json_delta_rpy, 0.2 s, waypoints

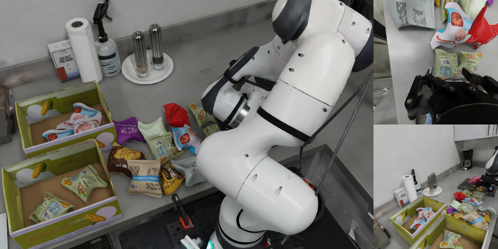R 428 -188 63, 32 16 -93, 94 2 33, 88. Camera -301 267 1103, 59 -25 -76, -40 -92 -1

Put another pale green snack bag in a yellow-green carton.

{"arm": {"position": {"x": 10.5, "y": 1.8, "z": -19.1}, "rotation": {"roll": 0.5, "pitch": -0.8, "yaw": -0.4}}}
